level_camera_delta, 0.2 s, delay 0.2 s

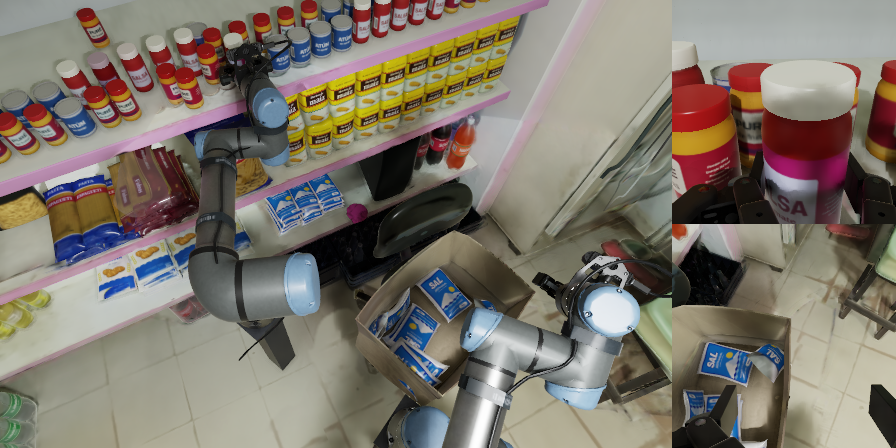R 499 847 314, 31 87 39, 76 2 -64, 88. L -265 718 938, -41 25 88, 91 0 42, 52. Camera 1634, 0 86 51, 100 0 0

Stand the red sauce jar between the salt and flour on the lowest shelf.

L521486470500503500460
